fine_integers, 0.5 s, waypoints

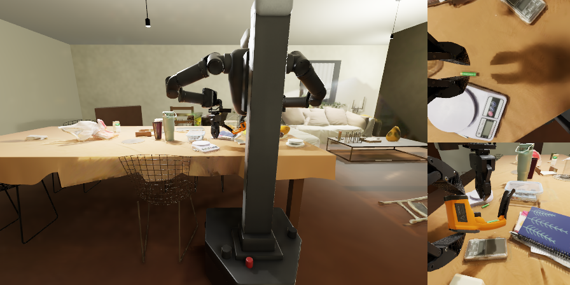R 303 13 145, -10 77 -63, 11 -63 -77, 73. L 258 222 66, -13 -2 -99, -80 59 9, 20. Camera -1075 246 355, 97 -1 -24, -1 -100 0
30260,1349,14541,-22519,-1741,505,7349,25802,22175,6597,13596,-26884,-619,2040

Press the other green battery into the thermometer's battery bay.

30273,1310,14522,-22526,-1725,510,3154,24775,22998,2678,13471,-26892,-1602,2100
